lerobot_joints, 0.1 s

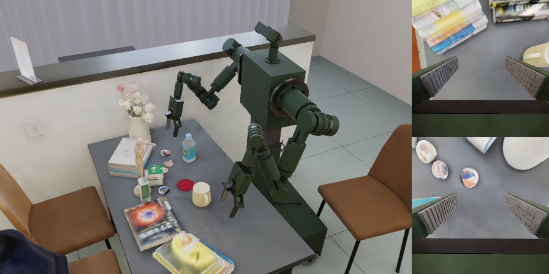R joints 135 -88 52 100 27 -121 -140, 438 -285 99, 22 6 -97, 15 -99 -2, 85. L joints -109 -87 110 -140 -5 139 -24, 400 431 156, 32 -1 -95, 1 -100 1, 85. Camera 872 1471 1302, -28 -78 -56, -94 34 0
{"right_j1.pos": 135.0, "right_j2.pos": -88.4, "right_j3.pos": 52.0, "right_j4.pos": 99.7, "right_j5.pos": 26.9, "right_j6.pos": -120.6, "right_j7.pos": -140.2, "right_grip.pos": 100, "left_j1.pos": -109.4, "left_j2.pos": -86.6, "left_j3.pos": 109.8, "left_j4.pos": -139.9, "left_j5.pos": -5.3, "left_j6.pos": 138.9, "left_j7.pos": -24.4, "left_grip.pos": 100}

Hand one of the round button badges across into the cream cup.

{"right_j1.pos": 139.3, "right_j2.pos": -89.3, "right_j3.pos": 45.4, "right_j4.pos": 87.9, "right_j5.pos": 30.5, "right_j6.pos": -112.6, "right_j7.pos": -136.7, "right_grip.pos": 100, "left_j1.pos": -109.4, "left_j2.pos": -86.6, "left_j3.pos": 109.8, "left_j4.pos": -139.9, "left_j5.pos": -5.3, "left_j6.pos": 138.9, "left_j7.pos": -24.4, "left_grip.pos": 100}
